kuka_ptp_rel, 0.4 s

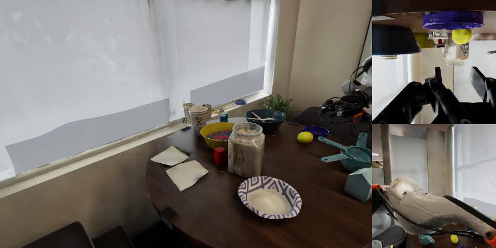R joints -50 35 -14 -89 64 64 -135, 461 -337 82, 43 88 -19, -90 44 0, 44. Camera 299 608 420, 68 -62 -39, -69 -71 -9

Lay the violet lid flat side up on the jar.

PTP_REL {A1 -0.54, A2 2.92, A3 0.97, A4 -0.22, A5 0.97, A6 -0.19, A7 -2.22}
GRIP(84.4)
